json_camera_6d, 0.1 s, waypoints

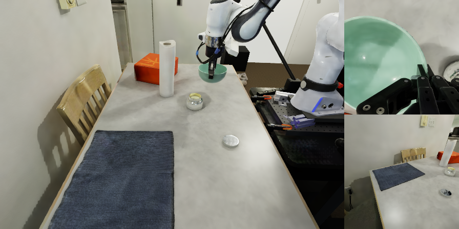R 194 -191 997, 4 71 71, -25 69 -68, 4. Camera 568, 1 -80 -60
{"arm": {"position": [0.194, -0.191, 0.997], "rotation": [0.968, 0.144, -0.204, -0.246, 0.692, -0.679], "gripper": 0.004}}

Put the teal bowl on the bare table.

{"arm": {"position": [0.193, -0.166, 1.040], "rotation": [0.975, 0.140, -0.171, -0.220, 0.703, -0.676], "gripper": 0.000}}
